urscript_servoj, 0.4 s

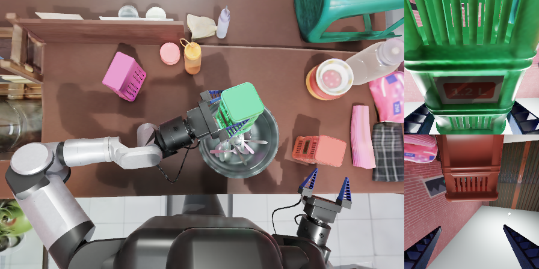R joints 65 -52 12 -124 -60 -67 69, 178 -430 199, 96 -27 4, 27 96 0, 103. L joints -64 59 -76 -123 -72 25 120, 380 -101 306, 41 -91 5, 90 39 -20, 91. Camera 266 13 863, 6 -2 -100, 2 -100 2
servoj([1.1359, -0.9064, 0.2122, -2.1572, -1.0436, -1.1675, 1.1975]) # right
rq_move(2) # right
servoj([-1.1190, 1.0271, -1.3261, -2.1488, -1.2544, 0.4329, 2.1014]) # left
rq_move(32) # left

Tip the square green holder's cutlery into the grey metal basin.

rq_move(0) # right
servoj([-0.9881, 1.1577, -1.2476, -2.0694, -1.4403, 0.4901, 1.9505]) # left
rq_move(132) # left
